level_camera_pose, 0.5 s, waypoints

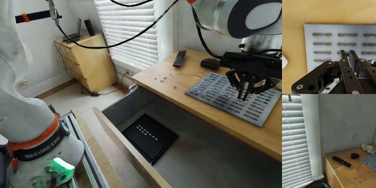R 300 348 371, 3 100 0, -66 1 75, 12. Camera 407, -10 60 79, 99 16 0
R575587343503600500434501575012

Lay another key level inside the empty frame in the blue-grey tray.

R585591342500600500434500575012
